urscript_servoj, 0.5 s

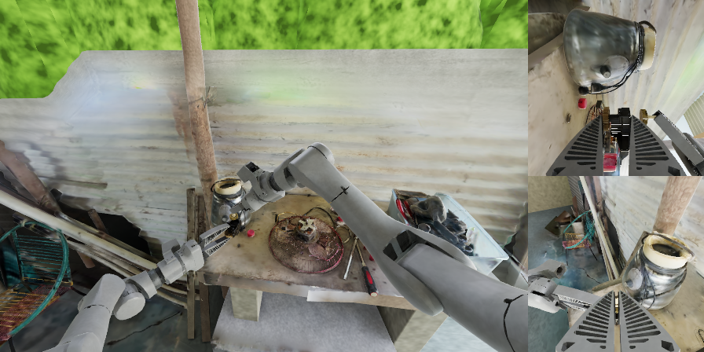R joints -30 -10 -38 -94 5 -70 38, 491 130 191, 38 60 -71, 85 -53 1, 5. L joints 55 12 -24 -48 -43 62 -57, 469 163 102, 71 -71 1, -1 1 100, 45. Base. Camera -106 24 673, 87 0 -50, 0 -100 0
servoj([-0.5161, -0.1746, -0.6654, -1.6337, 0.0901, -1.2217, 0.6547]) # right
rq_move(245) # right
servoj([0.9631, 0.2154, -0.4105, -0.8432, -0.7515, 1.0779, -0.9872]) # left
rq_move(158) # left
set_base([0.000, 0.000, 0.0000])

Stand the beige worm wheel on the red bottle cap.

servoj([-0.4771, -0.1964, -0.6621, -1.5548, 0.1020, -1.1629, 0.6985]) # right
rq_move(255) # right
servoj([0.9631, 0.2154, -0.4105, -0.8432, -0.7505, 1.0777, -0.9872]) # left
rq_move(253) # left
